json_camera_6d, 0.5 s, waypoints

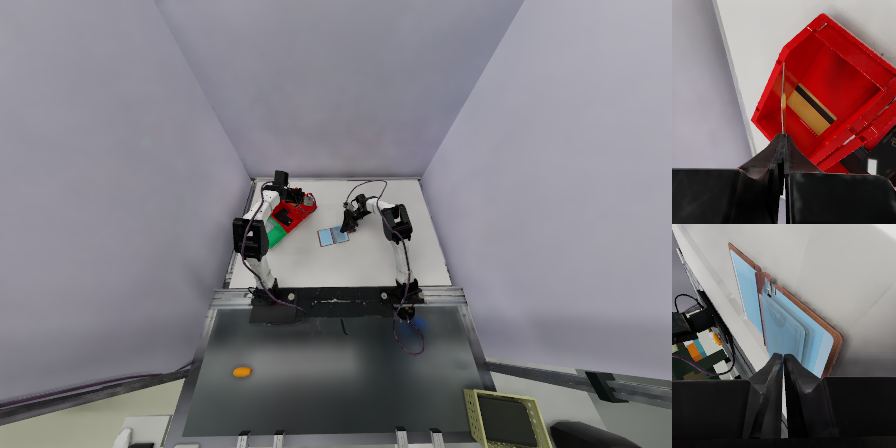R 35 34 1062, -79 47 39, 56 29 78, 0. L -209 -148 1025, 43 -2 90, -15 98 9, 0. Camera 954, 0 -51 -86
{"right": {"position": [0.035, 0.034, 1.062], "rotation": [-0.250, -0.831, 0.496, 0.558, 0.295, 0.776], "gripper": 0.000}, "left": {"position": [-0.209, -0.148, 1.025], "rotation": [0.888, 0.175, -0.424, -0.150, 0.984, 0.093], "gripper": 0.000}}

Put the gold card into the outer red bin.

{"right": {"position": [0.045, 0.051, 1.084], "rotation": [-0.250, -0.821, 0.513, 0.622, 0.270, 0.735], "gripper": 0.000}, "left": {"position": [-0.225, -0.162, 1.038], "rotation": [0.845, 0.428, -0.320, -0.408, 0.903, 0.131], "gripper": 0.000}}
